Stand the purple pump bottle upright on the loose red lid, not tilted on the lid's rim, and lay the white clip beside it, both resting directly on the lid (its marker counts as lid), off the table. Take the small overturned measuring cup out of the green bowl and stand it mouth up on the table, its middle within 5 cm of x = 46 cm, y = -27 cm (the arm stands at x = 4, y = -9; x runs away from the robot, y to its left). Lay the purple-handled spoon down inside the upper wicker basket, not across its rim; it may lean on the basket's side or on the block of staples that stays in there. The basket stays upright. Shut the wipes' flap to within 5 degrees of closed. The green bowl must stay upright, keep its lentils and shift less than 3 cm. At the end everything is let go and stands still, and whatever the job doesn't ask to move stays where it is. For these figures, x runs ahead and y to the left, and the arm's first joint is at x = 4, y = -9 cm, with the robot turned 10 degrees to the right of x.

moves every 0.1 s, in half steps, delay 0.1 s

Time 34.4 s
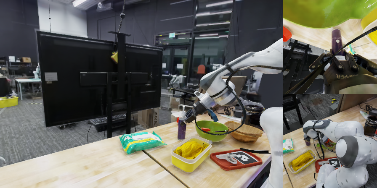C511 R564582455435574516476500403047e657471364

R502500500500500500460
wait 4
R502480500
R502460500
R511416491
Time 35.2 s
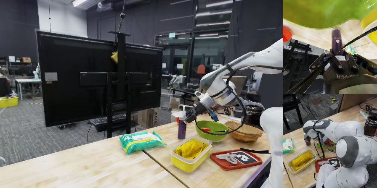C511 R565581455435574517476501403047e657470361

R515380481
R533352466
R548338453
R571352437496498500490
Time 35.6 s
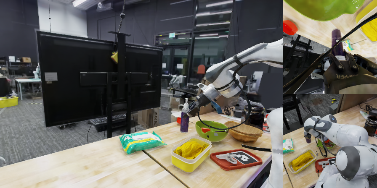C511 R569564453435575516477502403047e659470346

R588368424
R611408408
R624440395496498500490
R633474384
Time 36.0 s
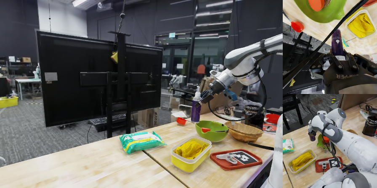C511 R585548444435574516479502402047e664477323

R636494378
R634516380498496500490
R631534384
R622558393
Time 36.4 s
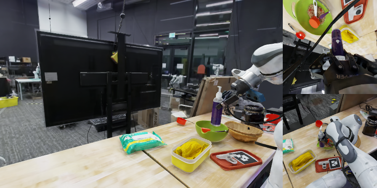C511 R607549428435574515480501402047e665488301

R612574402498496500490
R593584417
R578588430496496500490
R560578444494496500490
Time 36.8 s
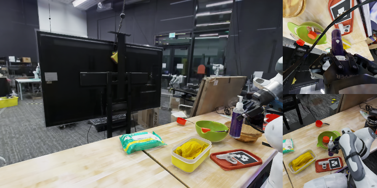C511 R623560416434574515481503402047e659497288

R550570454494496498490
R537552465492498497490
R530542472492498497490
R522528480492498495490
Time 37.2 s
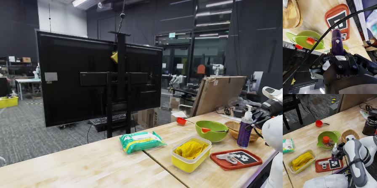C511 R629568412433573515482504402047e657499285

R517520483490498495490
R513516485490500495490
R511514485490500495490
R511514485490500495490
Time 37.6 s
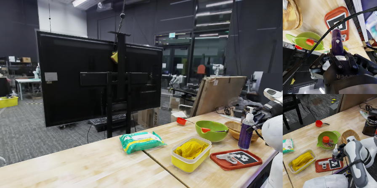C511 R629569411433573515482504402047e657499285

R511514485490500495490
R511512489492500497490
R509506493492502497490
R506502496
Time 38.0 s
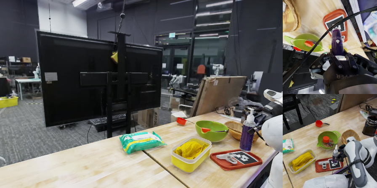C511 R630571410434574512483502401047e656498285

R506498500
R504496502
R502496502
R500496502
